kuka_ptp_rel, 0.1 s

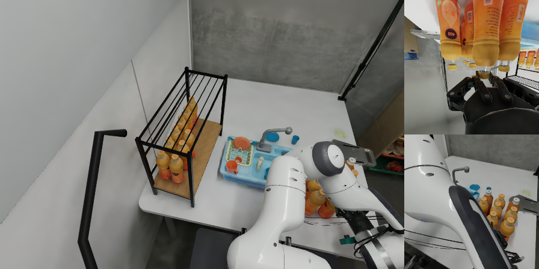R joints -7 77 -61 -132 141 47 -144, 383 -374 216, 97 23 -12, -23 97 0, 31. Camera -149 173 1152, 65 9 -76, 13 -99 0

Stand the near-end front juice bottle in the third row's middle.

PTP_REL {A1 0.00, A2 0.00, A3 0.08, A4 0.00, A5 0.06, A6 0.07, A7 -0.01}
GRIP(0.0)
